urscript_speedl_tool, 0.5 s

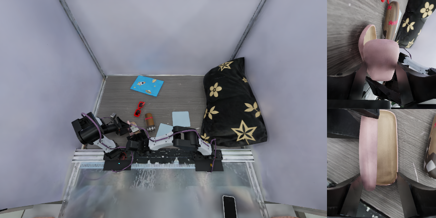R -199 931 295, -42 58 70, 87 1 50, 69. L -265 899 360, 81 40 44, 33 -92 22, 62. Camera 954, -1 87 50, 100 1 0

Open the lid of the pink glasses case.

speedl(in_tool([-0.006, 0.010, -0.006, -0.04, -0.01, 0.01]), a=5) # right
rq_move(1) # right
speedl(in_tool([0.000, 0.001, 0.000, 0.01, 0.01, 0.00]), a=5) # left
rq_move(117) # left
